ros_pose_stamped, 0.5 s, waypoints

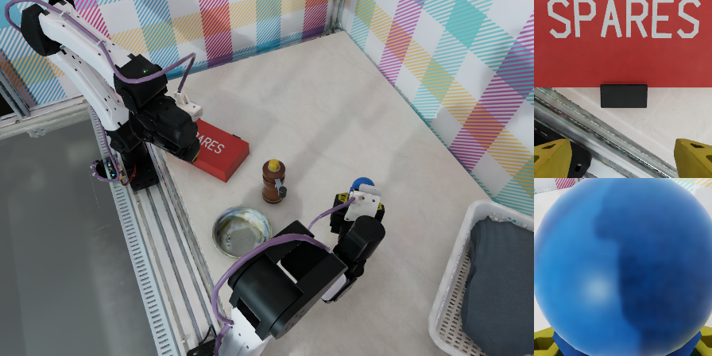R 421 -85 91, 63 73 -26, 76 -65 1, 50. L 104 212 104, 21 13 -97, 56 -83 1, 61. Camera 46 -413 865, 23 50 -83, 91 -42 0
right_pose: {position: {x: 0.4212, y: -0.0849, z: 0.0912}, orientation: {x: -0.721, y: -0.334, z: -0.554, w: 0.249}}
right_gripper: {position: 0.0501}
left_pose: {position: {x: 0.1039, y: 0.2116, z: 0.1035}, orientation: {x: -0.948, y: -0.291, z: -0.121, w: 0.034}}
left_gripper: {position: 0.0607}

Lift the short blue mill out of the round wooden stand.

right_pose: {position: {x: 0.4260, y: -0.0842, z: 0.1289}, orientation: {x: -0.686, y: -0.337, z: -0.597, w: 0.243}}
right_gripper: {position: 0.0384}
left_pose: {position: {x: 0.1045, y: 0.2119, z: 0.1039}, orientation: {x: -0.948, y: -0.291, z: -0.123, w: 0.034}}
left_gripper: {position: 0.0618}
